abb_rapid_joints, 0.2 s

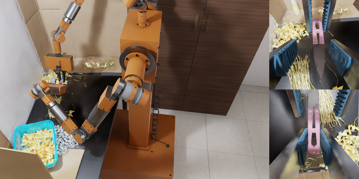R joints 18 114 -56 -63 -19 -39 136, 494 13 151, -1 26 -96, 100 1 0, 18. L joints -118 -87 119 -97 -59 85 46, 501 60 142, 1 -80 -61, -100 -1 -1, 50. Camera -106 989 1196, 10 -67 -74, -99 -14 0
T_ROB_R: MoveAbsJ [18.4,114.5,-56.1,-62.7,-19.0,-39.1,135.6], vmax, fine, tool0;
T_ROB_R: g_MoveTo 18.1;
T_ROB_L: MoveAbsJ [-118.3,-86.8,118.9,-97.1,-59.4,84.8,46.4], vmax, fine, tool0;
T_ROB_L: g_MoveTo 50.2;

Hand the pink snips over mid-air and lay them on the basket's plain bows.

T_ROB_R: MoveAbsJ [18.0,114.3,-56.4,-62.6,-19.2,-39.4,135.5], vmax, fine, tool0;
T_ROB_R: g_MoveTo 12.7;
T_ROB_L: MoveAbsJ [-118.0,-86.9,119.2,-98.6,-59.0,85.1,45.1], vmax, fine, tool0;
T_ROB_L: g_MoveTo 44.5;
